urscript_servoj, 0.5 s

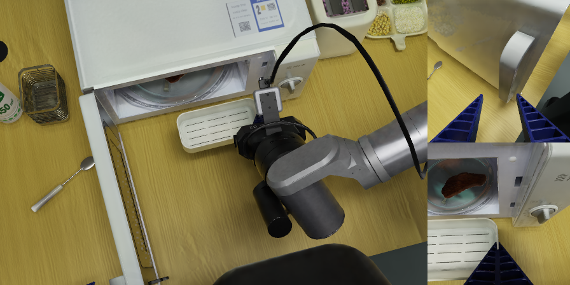R joints -86 -54 98 -129 -25 80 26, 416 -127 168, 71 -1 -70, -2 -100 -1, 2. L joints 56 57 7 -129 -52 -31 14, 174 231 148, 55 -67 -50, -77 -64 0, 49. Camera 144 34 1124, 25 -7 -97, -25 -97 0
servoj([-1.4969, -0.9359, 1.7045, -2.2572, -0.4310, 1.3941, 0.4471]) # right
rq_move(250) # right
servoj([0.9832, 0.9864, 0.1278, -2.2459, -0.9019, -0.5486, 0.2422]) # left
rq_move(134) # left

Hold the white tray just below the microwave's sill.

servoj([-1.2893, -0.6330, 1.7099, -1.9236, -0.2757, 1.3847, 0.4436]) # right
rq_move(255) # right
servoj([0.7859, 0.9564, 0.1972, -1.9017, -0.7551, -0.7741, 0.2994]) # left
rq_move(157) # left
